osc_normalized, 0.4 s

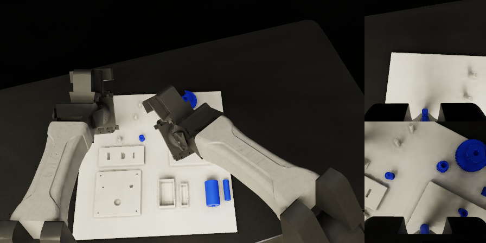R 407 -81 48, 38 9 -92, 22 -97 0, 13. L 535 85 31, 51 -10 -86, -20 -98 0, 7. Camera 146 -5 777, 42 -12 -90, -29 -96 0

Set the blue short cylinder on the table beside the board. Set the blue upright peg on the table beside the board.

[-0.001, -0.002, 0.122, 0.003, 0.000, 0.000, 0.96, -0.013, 0.024, 0.271, 0.003, 0.006, 0.007, 1.00]
